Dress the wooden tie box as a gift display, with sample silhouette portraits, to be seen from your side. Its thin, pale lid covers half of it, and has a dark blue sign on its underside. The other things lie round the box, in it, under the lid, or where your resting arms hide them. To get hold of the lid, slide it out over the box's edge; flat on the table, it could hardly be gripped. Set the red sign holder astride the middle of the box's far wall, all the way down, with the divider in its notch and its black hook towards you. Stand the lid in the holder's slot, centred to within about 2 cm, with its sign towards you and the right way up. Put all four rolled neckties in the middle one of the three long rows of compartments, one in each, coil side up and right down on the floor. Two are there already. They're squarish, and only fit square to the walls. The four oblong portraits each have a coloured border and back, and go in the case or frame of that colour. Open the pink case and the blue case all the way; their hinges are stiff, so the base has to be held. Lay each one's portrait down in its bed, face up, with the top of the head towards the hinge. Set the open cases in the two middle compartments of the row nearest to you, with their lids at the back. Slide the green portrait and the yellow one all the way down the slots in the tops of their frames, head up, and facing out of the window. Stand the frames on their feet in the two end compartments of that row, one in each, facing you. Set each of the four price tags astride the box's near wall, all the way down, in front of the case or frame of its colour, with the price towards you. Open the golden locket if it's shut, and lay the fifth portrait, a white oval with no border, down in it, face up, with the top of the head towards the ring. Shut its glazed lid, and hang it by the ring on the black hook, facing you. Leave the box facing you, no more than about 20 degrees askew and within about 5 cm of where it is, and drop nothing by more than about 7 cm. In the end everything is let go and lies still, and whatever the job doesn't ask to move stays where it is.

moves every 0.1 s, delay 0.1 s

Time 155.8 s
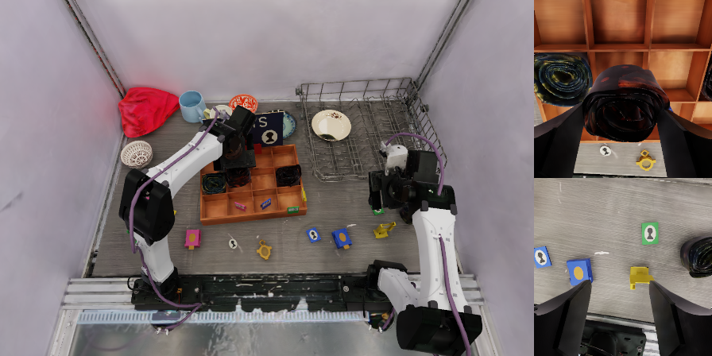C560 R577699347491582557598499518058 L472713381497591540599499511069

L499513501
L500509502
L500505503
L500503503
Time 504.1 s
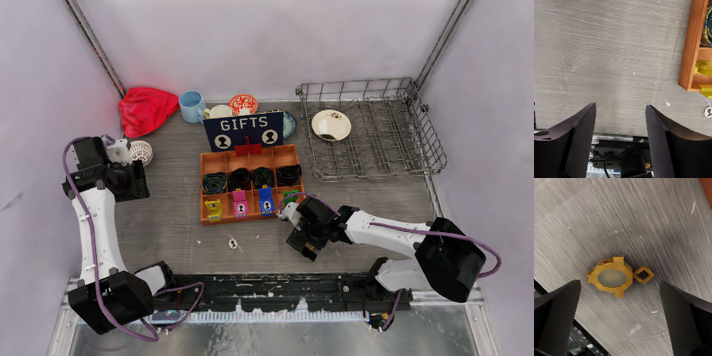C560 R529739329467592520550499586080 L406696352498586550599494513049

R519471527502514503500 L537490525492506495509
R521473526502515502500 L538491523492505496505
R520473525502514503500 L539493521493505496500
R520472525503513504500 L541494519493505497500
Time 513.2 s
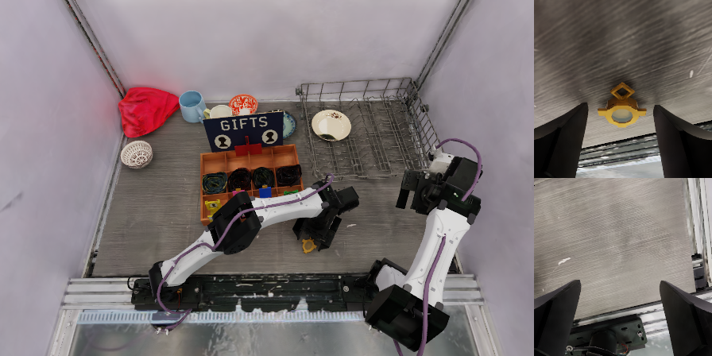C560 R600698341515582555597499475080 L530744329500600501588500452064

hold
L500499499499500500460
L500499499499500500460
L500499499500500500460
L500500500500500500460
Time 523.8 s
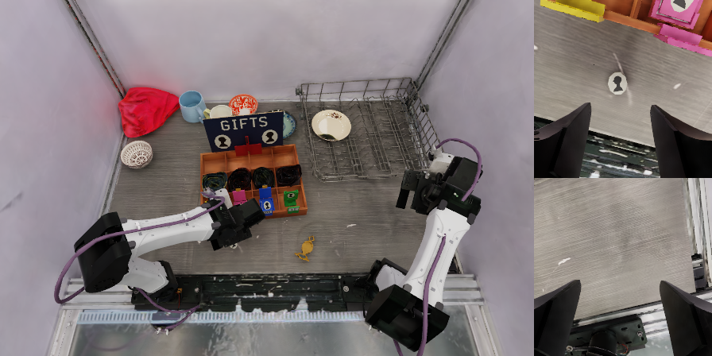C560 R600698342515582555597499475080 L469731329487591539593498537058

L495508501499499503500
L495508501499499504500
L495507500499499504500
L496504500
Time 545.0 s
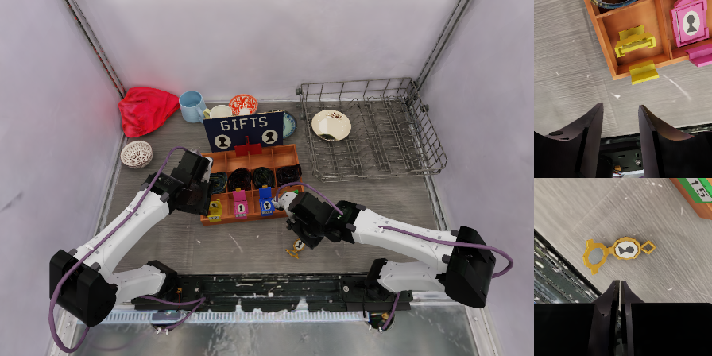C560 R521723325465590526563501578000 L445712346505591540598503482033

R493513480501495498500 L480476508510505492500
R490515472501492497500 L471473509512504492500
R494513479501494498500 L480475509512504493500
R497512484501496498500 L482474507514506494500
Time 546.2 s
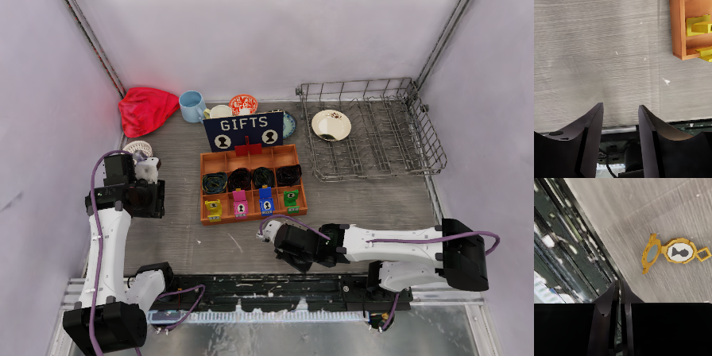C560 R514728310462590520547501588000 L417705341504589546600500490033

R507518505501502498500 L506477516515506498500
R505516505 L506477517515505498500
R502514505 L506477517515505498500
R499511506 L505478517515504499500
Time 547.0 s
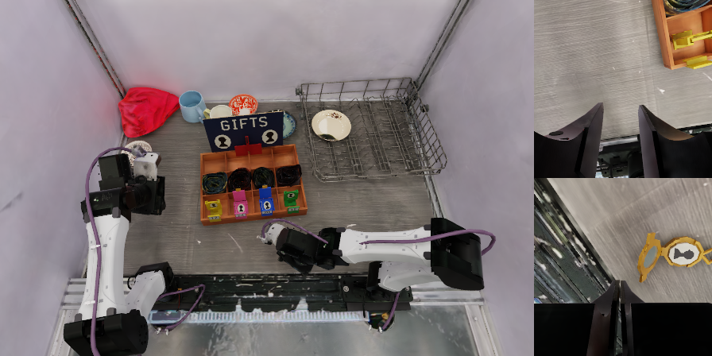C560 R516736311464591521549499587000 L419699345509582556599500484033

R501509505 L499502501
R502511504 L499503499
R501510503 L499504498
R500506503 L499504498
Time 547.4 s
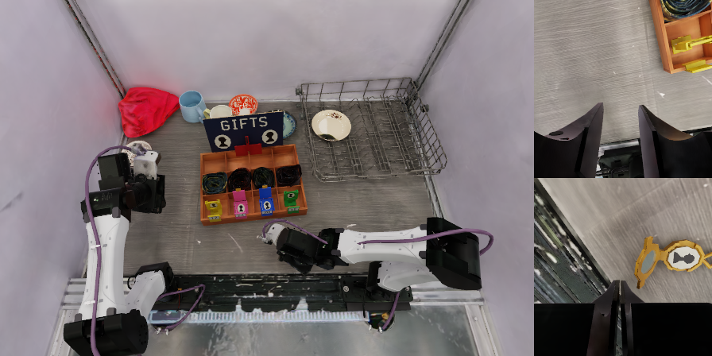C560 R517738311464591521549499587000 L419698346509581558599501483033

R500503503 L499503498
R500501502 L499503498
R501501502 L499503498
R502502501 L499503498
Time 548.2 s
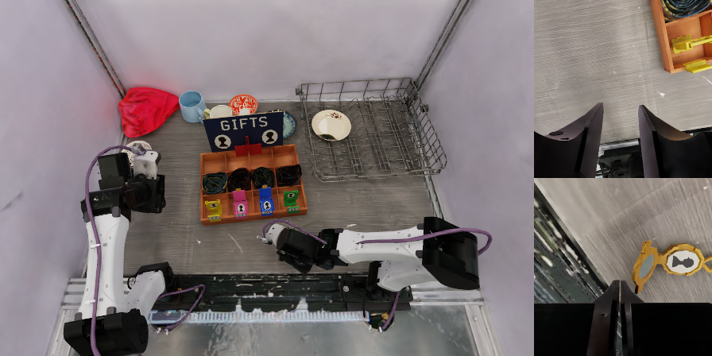C560 R516739312464591522549499587000 L419699346509581557599500483033

L500503498
L500502498
L500501498
hold
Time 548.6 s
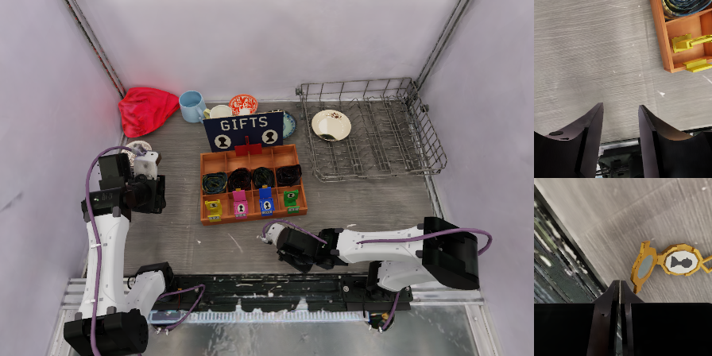C560 R517739313464591522549498587000 L419699346509582557599500483033

hold
R503495504
R507490510
R510486515
R510482516
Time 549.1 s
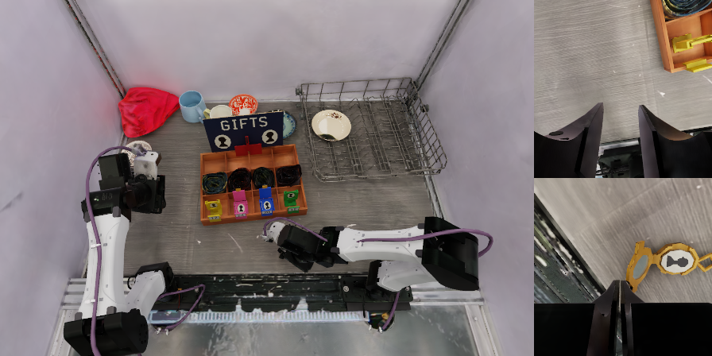C560 R518739314465591521550499587000 L419699346509582557599500484033

R509481517
R507482519
R506485521
R505488521501497502500
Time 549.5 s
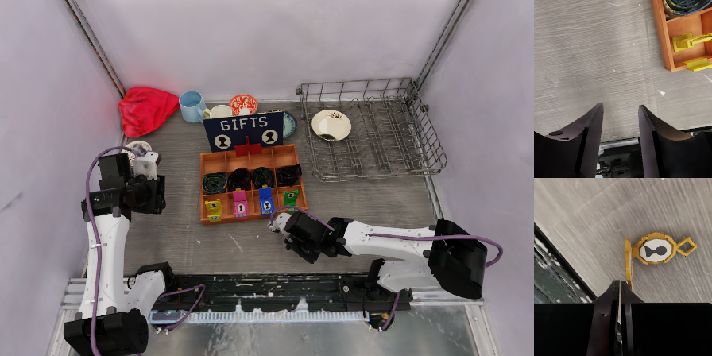C560 R523737320466592521551499586000 L419699345509582557599500484033

R505493520501497502500
R503497518501496502500
R500498513501496502500
R498501510501496502500
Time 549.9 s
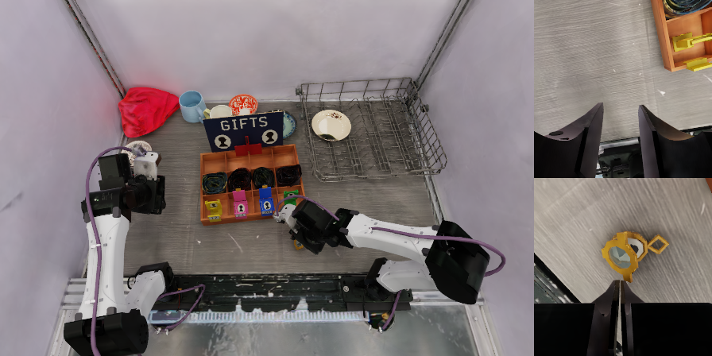C560 R526737325467592521552499586000 L419699345509582557599500484033

R496503508501497502500
R496505507501498502500
R497505506
R498507504
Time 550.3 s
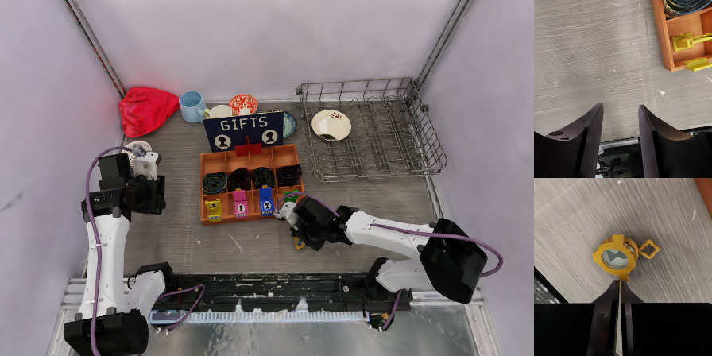C560 R527738328466592521550499587000 L419699345509582557599500484033

R498507503
R498508503
R498506502
R497503502
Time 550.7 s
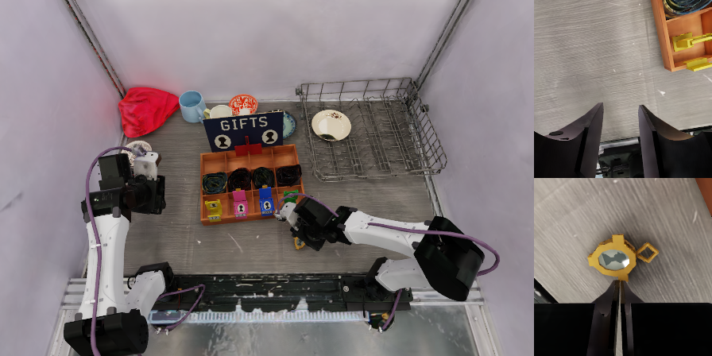C560 R527741329466592521550499587000 L419699345509582557599500484033

R497501502
R497500501
R497500501
R498500500
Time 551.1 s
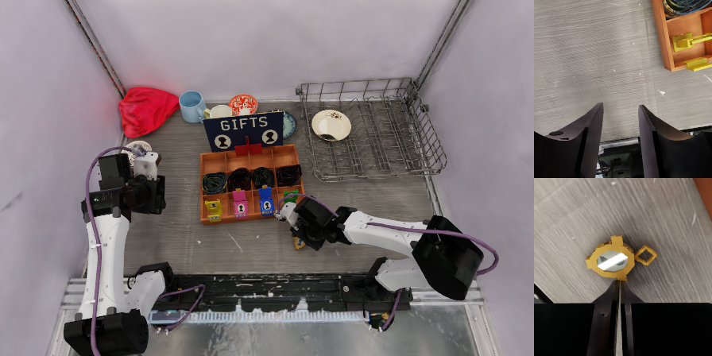C560 R527741329465591521550499587000 L419699345509582557599500484033

hold
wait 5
R500493500
R500485499
R498477501500498500500
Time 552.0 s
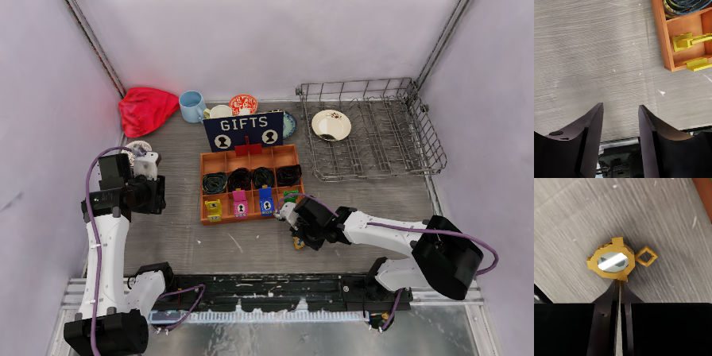C560 R526741329465591521549499587000 L419699345509582557599500484033

R495468503
R485460510501493500540
R480457513501490500540
R486472509500491499540
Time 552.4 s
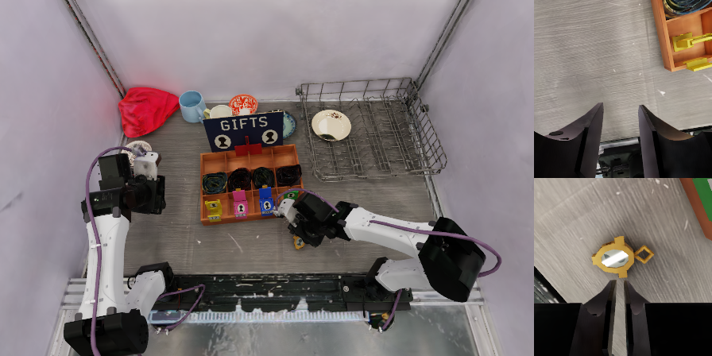C560 R524734331464591520546499589022 L419699345509582557599500484033

R494490503499494497540
R503504496497496496540
R503506497498498497530
R502506498499499498508
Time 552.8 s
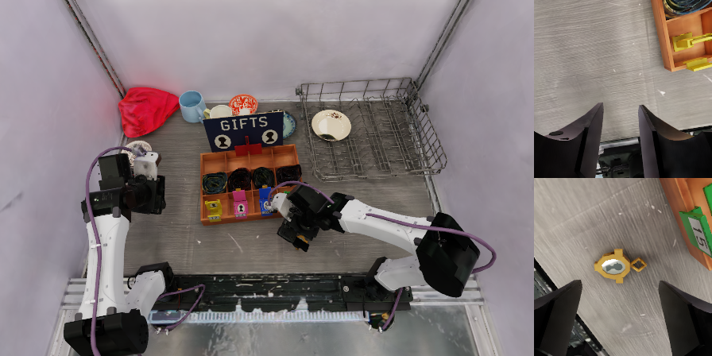C560 R521731333463591518541499591080 L419699345509582557599500484033

R502506499
R501506499
R501503500
hold
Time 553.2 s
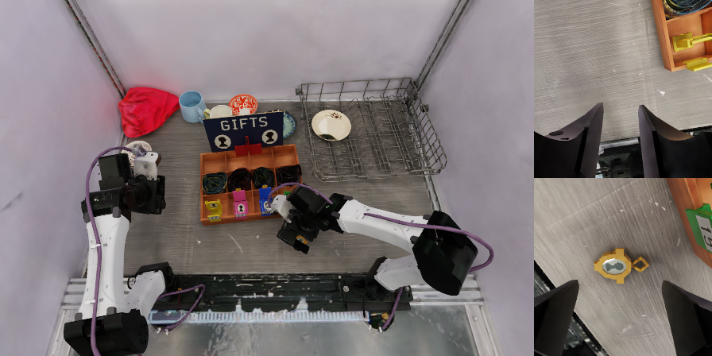C560 R521732332464592517540499591084 L419699345509582557599500484033

hold
hold
R499509500
R498516500
R498519500
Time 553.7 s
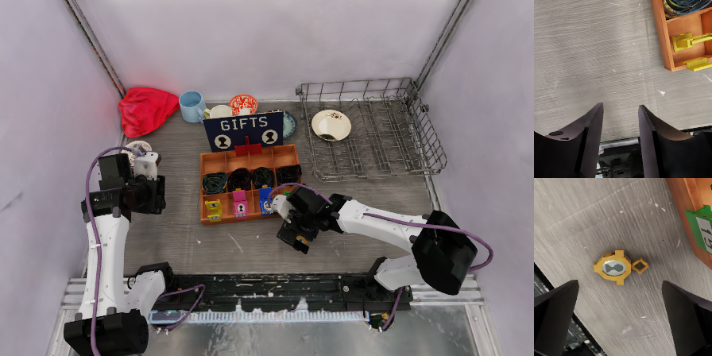C560 R521734332464592517540499591084 L419699345509582557599500484033

R498518501
R495512503
R495510503
R496509503
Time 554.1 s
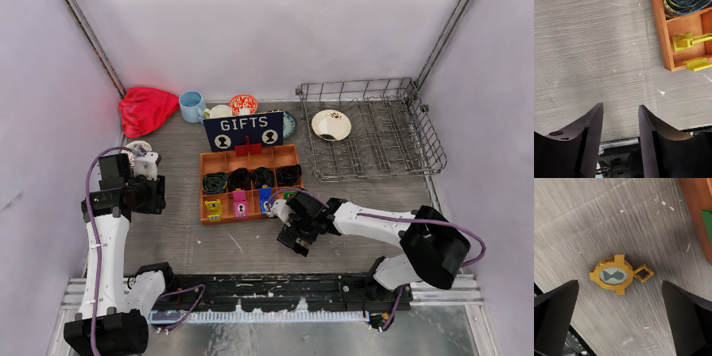C560 R522739332465592516540499592084 L419699345509582557599500484033

R497507502
R497507501
R498507501
R498508501
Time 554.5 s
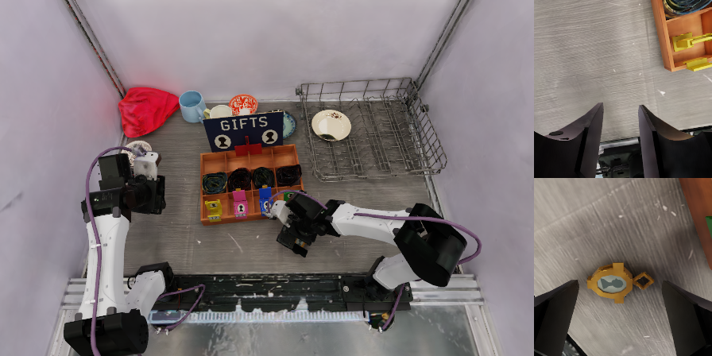C560 R521742333464592517540499592084 L419699345509582557599500484033

R499506500
R498503501
hold
hold
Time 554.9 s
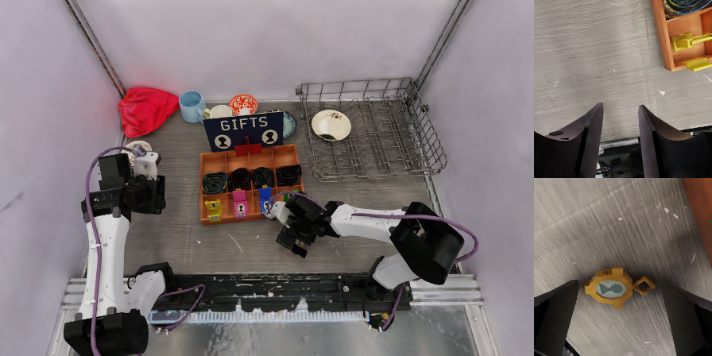C560 R521744333464592517540499591084 L419699345509582557599500484033

hold
hold
R500501499500500500460
R500501499500500500460
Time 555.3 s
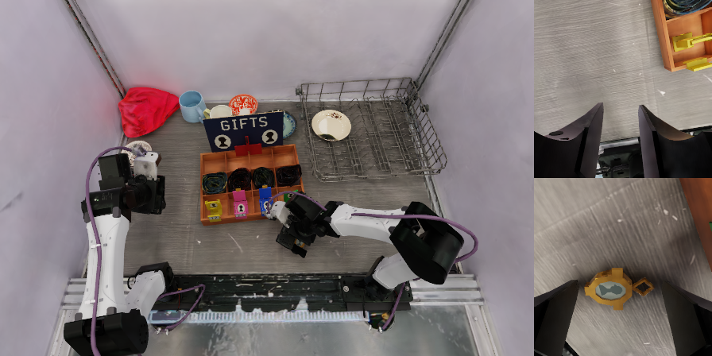C560 R521744333464592517540499591079 L419699345509582557599500484033

R500501499500500500460
R501501499499500499460
R501501498499500499460
R501501498499500499460
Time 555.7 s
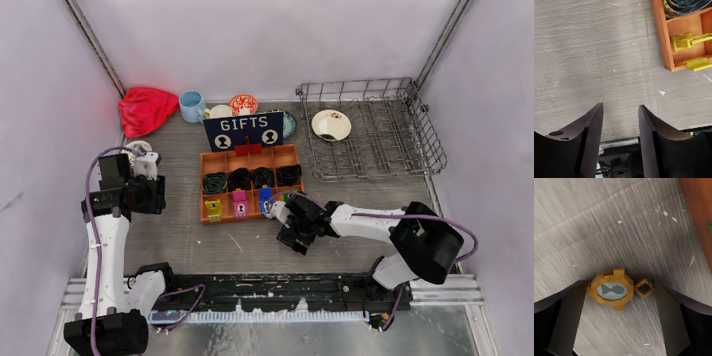C560 R520744333463591517540499592068 L419699345509582557599500484033

R501501499
R501501499
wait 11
R500487500
R500473500
R496451503
R488431510
R486415512504500504490
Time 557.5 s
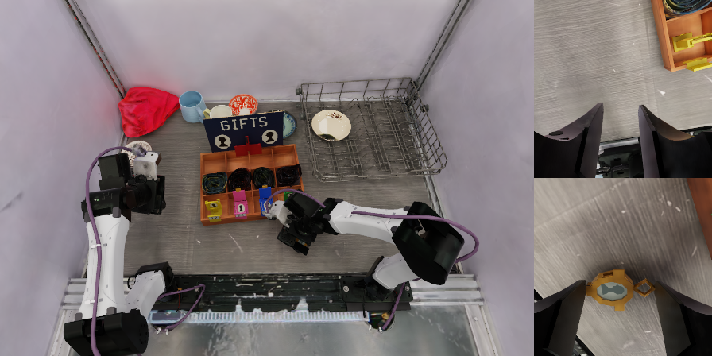C560 R521739332467593514540500592068 L419699345509582557599500484033

R492411508503500503490
R497418509506497501490
R497424514510494500490
R493442523515491500490
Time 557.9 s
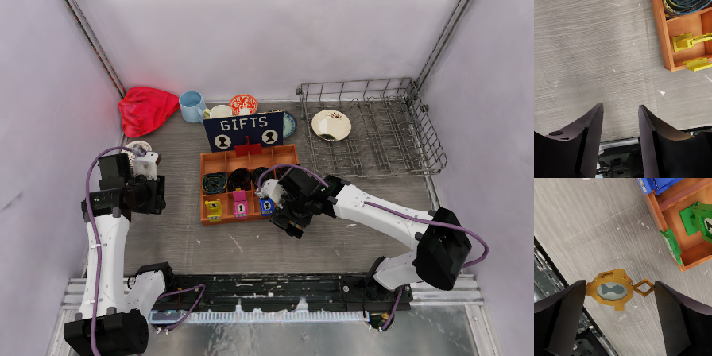C560 R515715337462591518539498592068 L419699345509582557599500484033

R488456530519488500490
R488472529517489499490
R483479534519489499490
R477478540522489501490
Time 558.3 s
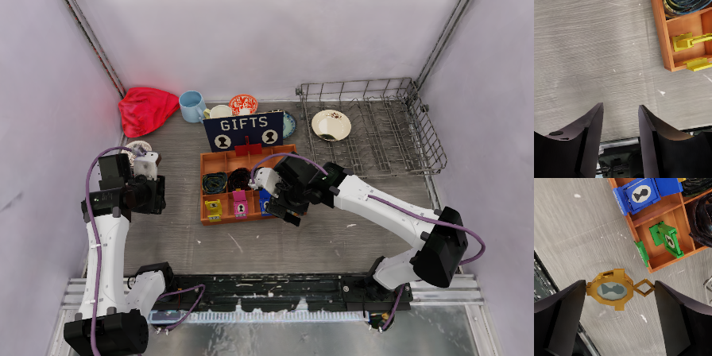C560 R511705344462589525530487594068 L419699345509582557599500484033

R475475540522490503490
R469473545525490505490
R466472548527489506490
R468472544525491506490
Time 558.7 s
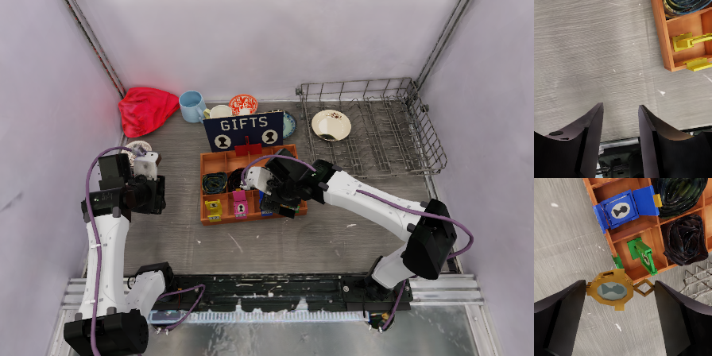C560 R507706352462587532520474594068 L419699345509582557599500484033

R466471547527491506490
R464468550529491506490
R467467546527492506490
R465466548528492506490
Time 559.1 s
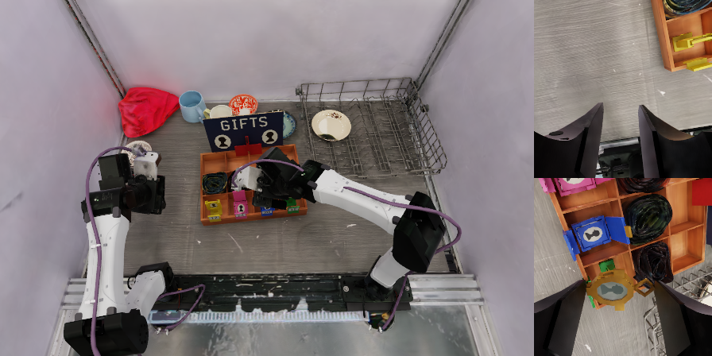C560 R500707361459581542510459590068 L419699345509582557599500484033

R464464550530492505490
R468463544527493506490
R466463546529494505490
R465462548532494505490
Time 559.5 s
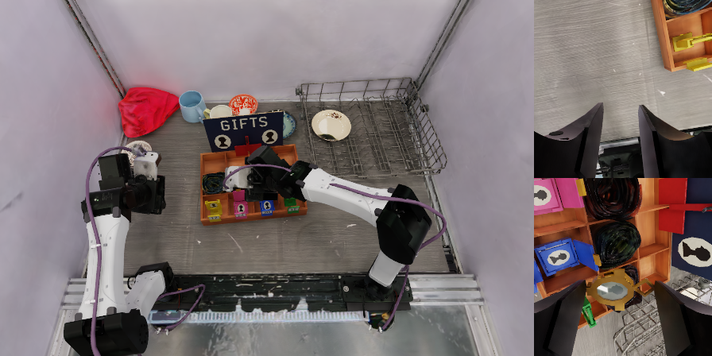C560 R493708371457574551502444583068 L419699345509582557599500484033

R470461541528495505490
R469464542530496505490
R469465544532496504490
R471478542531497505490
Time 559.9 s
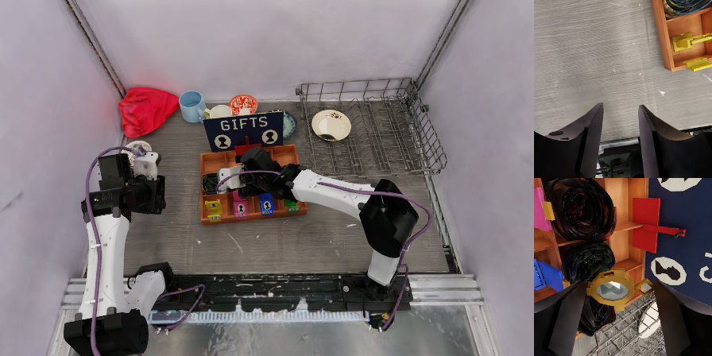C560 R486708379455565561494430571068 L419699345509582557599500484033

R477491535526498504490
R484494527521499505490
R491493522517501506490
R494488520514501507490
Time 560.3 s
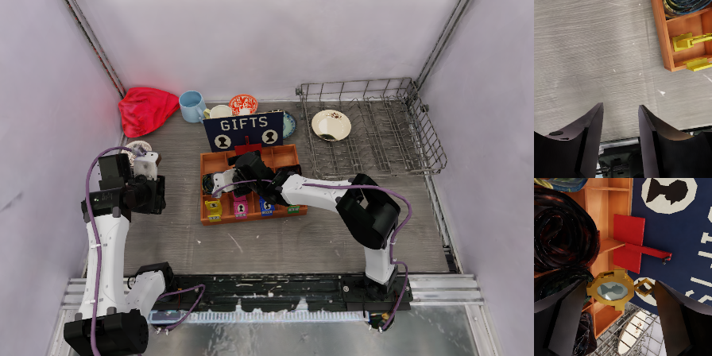C560 R480715387454556568489420559068 L419699345509582557599500484033

R496486519512502508490
R498484517510502507490
R499483519509502507490
R500481520508502506490
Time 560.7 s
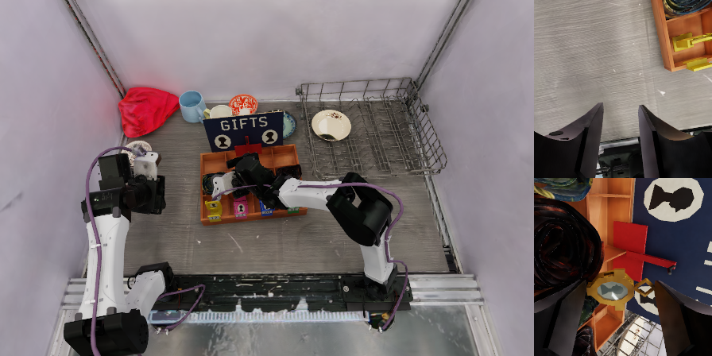C560 R478718388452553570489417555068 L419699345509582557599500484033

R500481521507502506490
R500480522507502506490
R499478522507502506490
R496475522507501507490
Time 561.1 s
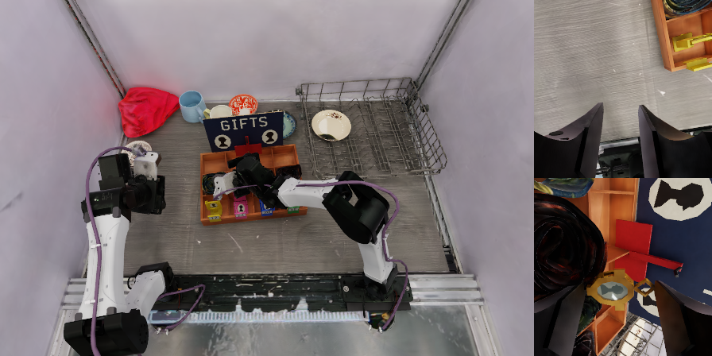C560 R479721390454553571488417555068 L419699345509582557599500484033

R494472519507501508490
R493469518508501508490
R493466517508501509490
R493465516508501509490
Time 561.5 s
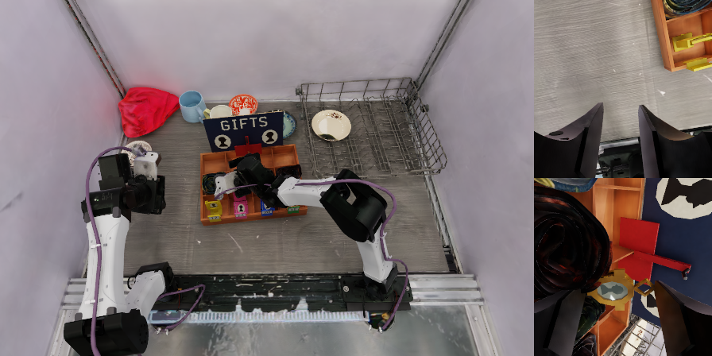C560 R480723391454554571488418555068 L419699345509582557599500484033

R493466516508501509490
R493466516508501509490
R493468515508501508490
R495475510506500506490
R497484504504500503490
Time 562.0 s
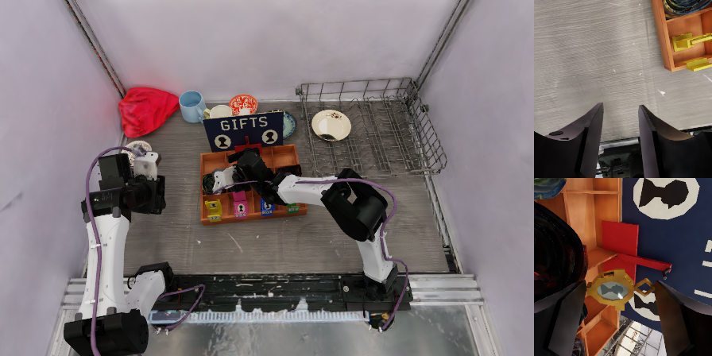C560 R478718395452548574493414551068 L419699345509582557599500484033

R500491500
R501494499
R501495499
R501495499
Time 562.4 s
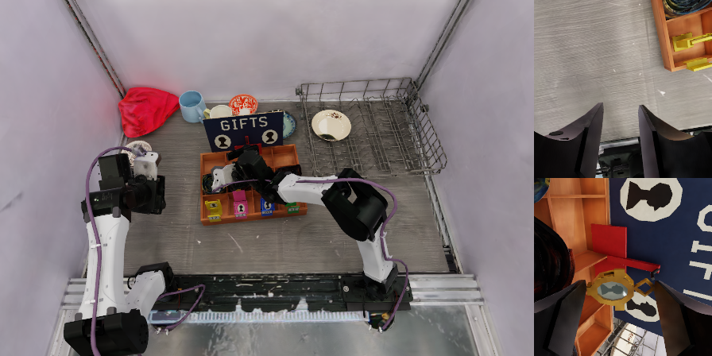C560 R478716396451546574494413549068 L419699345509582557599500484033

R501495499
R501496499
R501496499
R501498499
hold
R502503499
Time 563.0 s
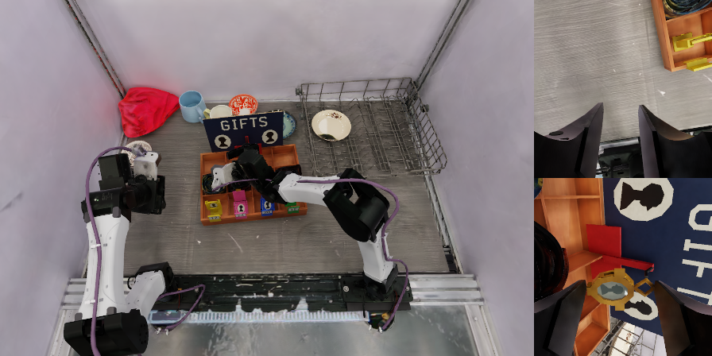C560 R478714396451545575495413549068 L419699345509582557599500484033

R502504500
R502504500
R502504499
R501503499
R501504499
R502504502498500499490
R502505506
R501505508
R499504510498500500490
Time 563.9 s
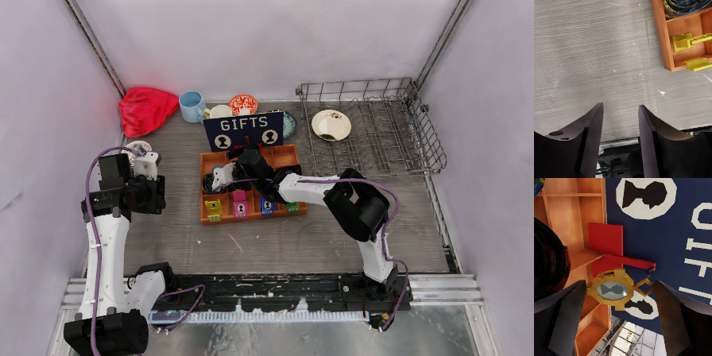C560 R478714396452546575494413549068 L419699345509582557599500484033

R497503509
R495506508497499500490
R495511508496498499490
R495514506496498498490
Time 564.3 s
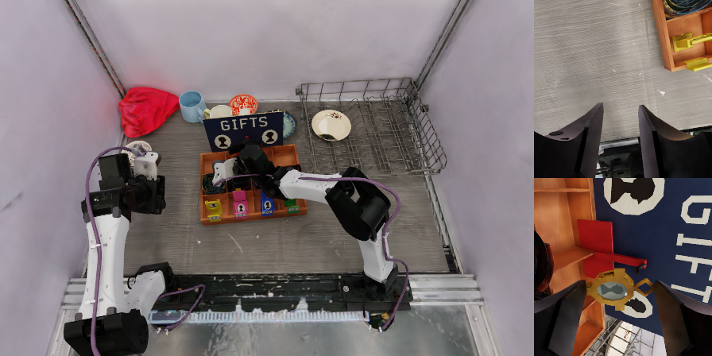C560 R479712399452545576496413549068 L419699345509582557599500484033

R496516504496498498490
R496519502496498498490
R495520500496498498490
R495520501497498498490
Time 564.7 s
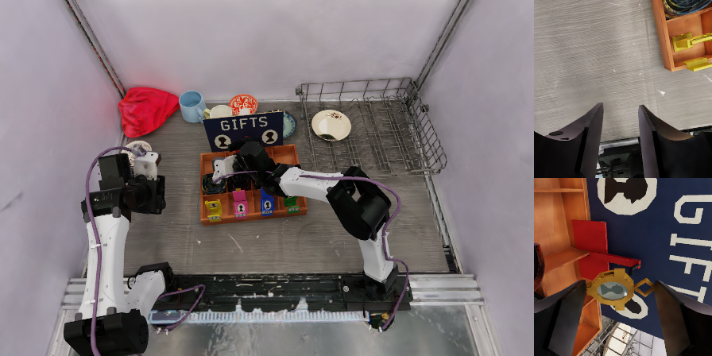C560 R479711400452545575496413549068 L419699345509582557599500484033

R496519501497499498490
R497517501497499498490
R498510501
R498501501
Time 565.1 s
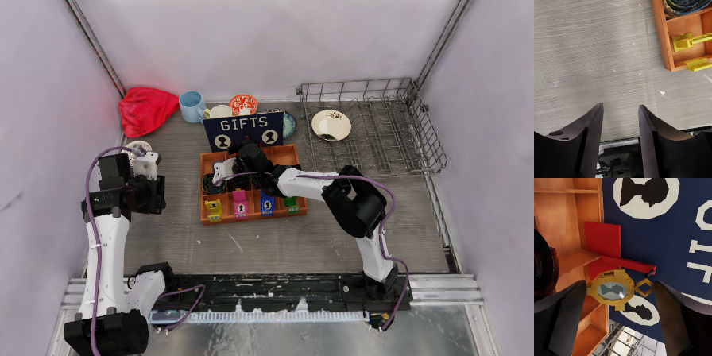C560 R478716400452549573493415552068 L419699345509582557599500484033

R499496501
R499496501
hold
hold
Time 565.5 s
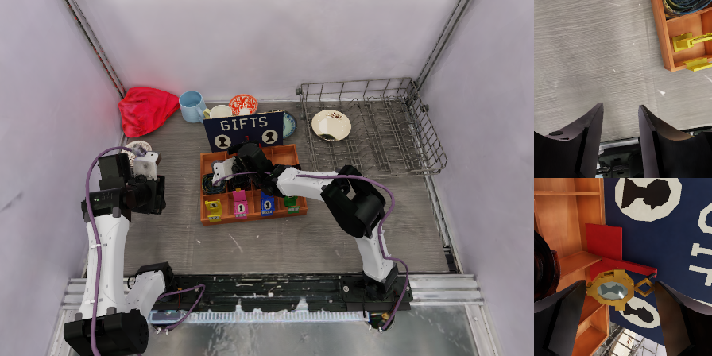C560 R478716400452548573493415552068 L419699345509582557599500484033

R500500502
R500501505
R500502508
R500504509
R500507508
R499508507
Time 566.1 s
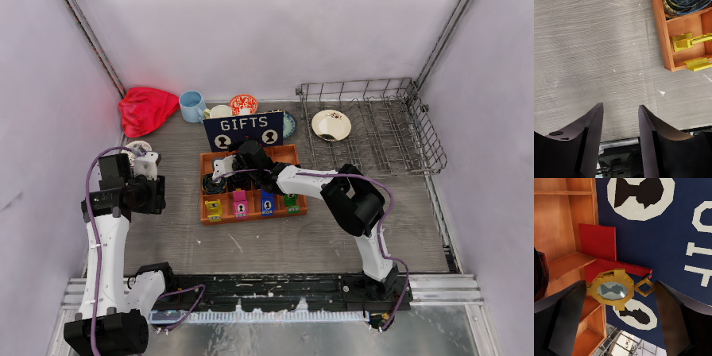C560 R478715402452548573494415552068 L419699345509582557599500484033

R499509507
R499508506
R498506503
R498504501
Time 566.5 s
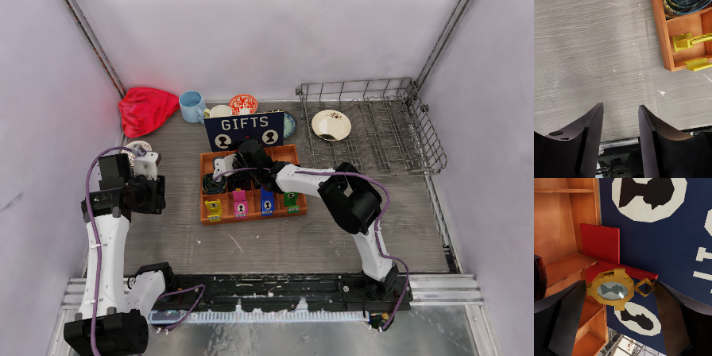C560 R478718404452549573494415553068 L419699345509582557599500484033

R499503501
R499503501
R499502501
R499502501
R499502501
R499502501
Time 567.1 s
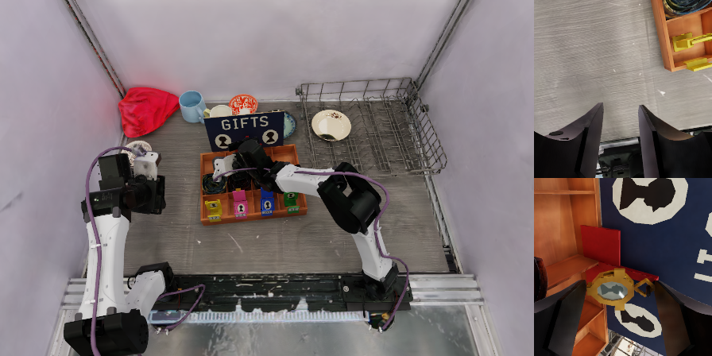C560 R478718404452548573494415552068 L419699345509582557599500484033

hold
hold
R501502499
R501502499
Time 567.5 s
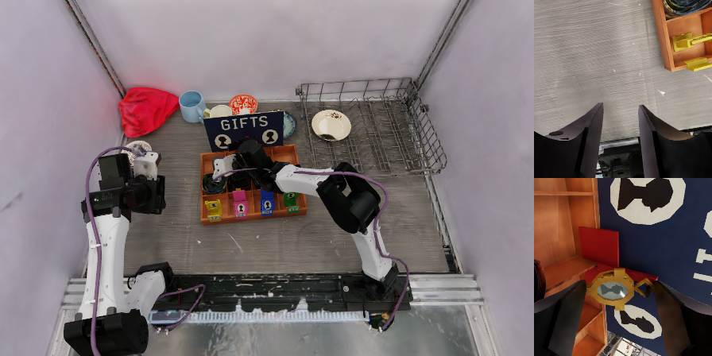C560 R477718404452548573494415552068 L419699345509582557599500484033

R501502499
R501502499500500499517
R501502499500500499517
R501502499500500499517
R501502499
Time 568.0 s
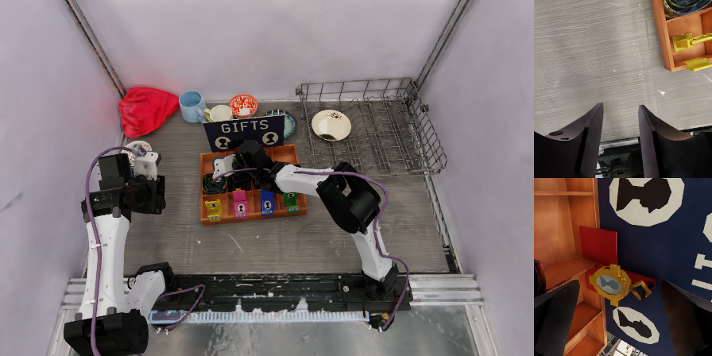C560 R477718405452548573494415552083 L419699345509582557599500484033

hold
hold
hold
hold
